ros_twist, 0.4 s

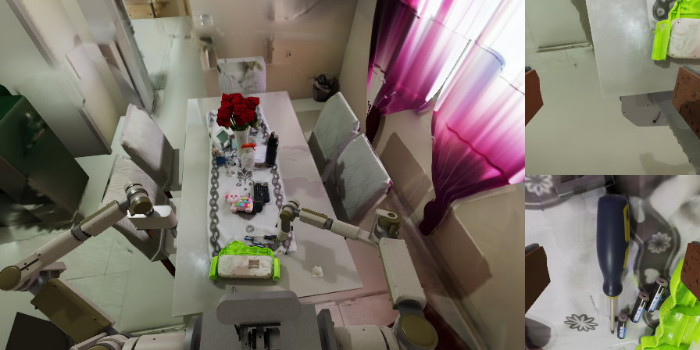R 550 -105 67, 2 19 -98, -99 12 0, 84. L 411 368 376, -1 -1 -100, -2 -100 1, 84. Camera -73 -2 1302, 64 -2 -77, -4 -100 0

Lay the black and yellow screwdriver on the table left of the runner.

right_twist: {linear: {x: 0.001, y: 0.000, z: -0.001}, angular: {x: 0.00, y: 0.00, z: 0.00}}
right_gripper: {position: 0.079}
left_twist: {linear: {x: 0.000, y: 0.000, z: 0.000}, angular: {x: 0.00, y: 0.00, z: 0.00}}
left_gripper: {position: 0.083}
